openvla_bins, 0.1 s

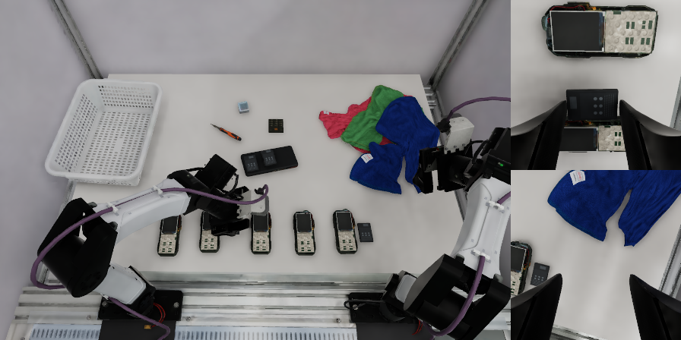R 417 12 885, -18 -21 96, 97 -22 14, 70. L -57 138 972, 53 42 74, 1 86 -50, 53. Camera 964, -1 -50 -86

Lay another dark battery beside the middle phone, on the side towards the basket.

128 128 128 128 128 128 212 128 131 132 128 128 128 128
